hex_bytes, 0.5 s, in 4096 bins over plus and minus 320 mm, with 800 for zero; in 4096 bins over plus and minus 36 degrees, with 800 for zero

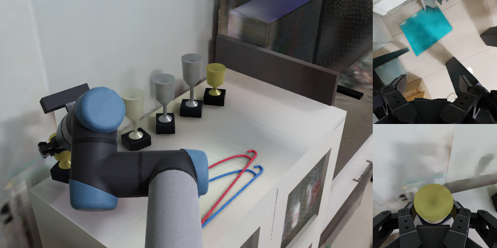R -259 604 799, -43 69 58, 80 0 60, 49. L -515 715 -47, 1 100 1, 91 -1 41, 85. Camera 724, 0 57 82, 100 0 0

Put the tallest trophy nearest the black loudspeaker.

7A7805849800800800956800800800800800800004
